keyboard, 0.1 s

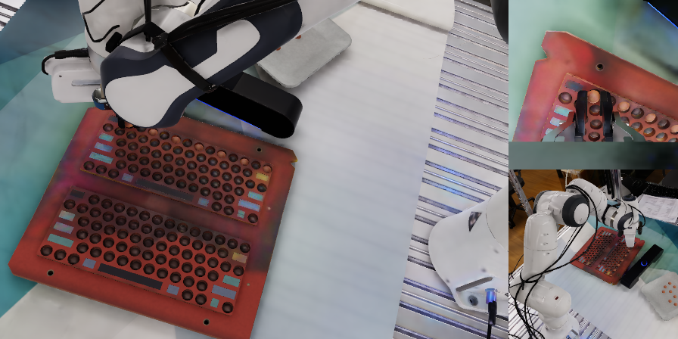R -84 697 456, 0 100 0, 98 0 18, 14. Camera 733, 15 87 48, 98 -18 0

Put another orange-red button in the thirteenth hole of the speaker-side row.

> x3
